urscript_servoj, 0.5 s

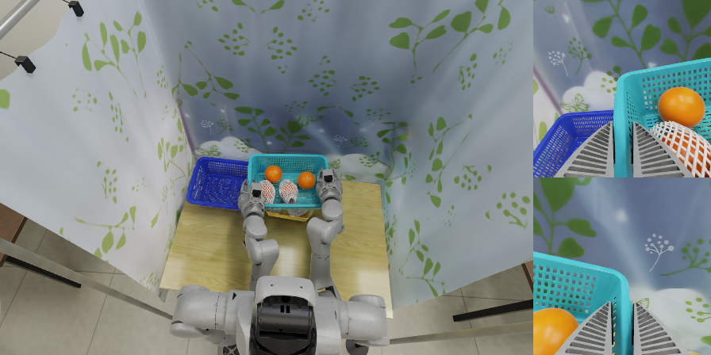R joints -46 9 -17 -136 -65 -78 41, 618 -194 274, 89 -6 -46, 6 -97 25, 26. L joints 60 -21 38 -144 72 80 -21, 532 134 275, 87 14 -47, 6 -98 -20, 23. Camera -88 44 1333, 52 2 -85, 6 -100 2
servoj([-0.7951, 0.1575, -0.3041, -2.3813, -1.1304, -1.3554, 0.7109]) # right
rq_move(200) # right
servoj([1.0524, -0.3581, 0.6560, -2.5079, 1.2536, 1.3884, -0.3587]) # left
rq_move(205) # left

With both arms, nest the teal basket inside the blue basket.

servoj([-0.7815, 0.3579, -0.4135, -2.2499, -1.1804, -1.2979, 0.5421]) # right
rq_move(255) # right
servoj([0.9730, -0.3034, 0.4459, -2.5405, 1.4080, 1.3519, -0.7246]) # left
rq_move(255) # left
